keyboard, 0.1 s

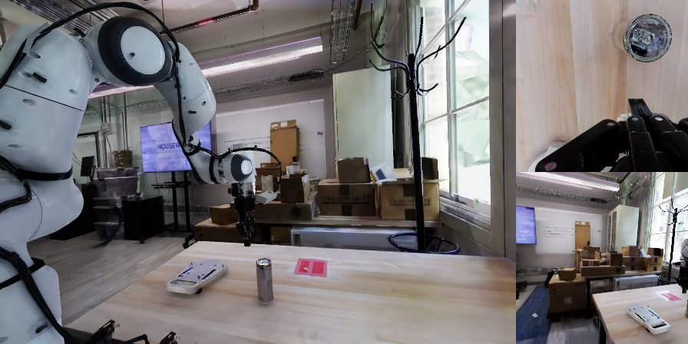R -55 283 776, 1 100 -4, -29 -3 -96, 3. Camera 472, 0 4 100, 100 6 0

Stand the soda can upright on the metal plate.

> d5 f1 s3 z41
